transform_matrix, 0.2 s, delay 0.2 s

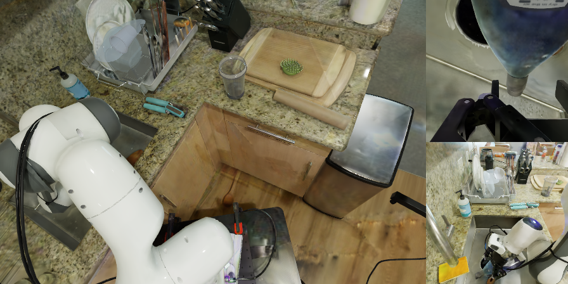R 421 533 89, 16 48 -86, -99 12 -12, 68. Camera -30 -154 983, 49 7 -87, -12 -98 -15
matrix: -0.049 -0.985 0.165 0.421 -0.869 0.123 0.480 0.533 -0.493 -0.120 -0.862 0.089; gripper: 0.068

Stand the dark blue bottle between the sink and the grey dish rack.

matrix: -0.086 -0.984 0.154 0.436 -0.866 0.151 0.477 0.569 -0.492 -0.093 -0.865 0.036
